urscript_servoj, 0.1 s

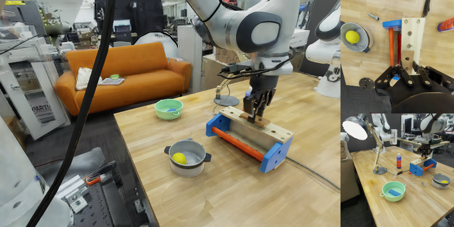R joints 15 36 -23 -102 19 134 70, 658 -60 148, 1 0 -100, 100 3 1, 40. Camera 160 -330 457, 45 75 -49, 84 -54 -5
servoj([0.2672, 0.6224, -0.3998, -1.7757, 0.3248, 2.3441, 1.2279])
rq_move(139)

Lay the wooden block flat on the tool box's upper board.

servoj([0.2508, 0.6605, -0.3918, -1.7298, 0.3332, 2.3263, 1.2230])
rq_move(255)
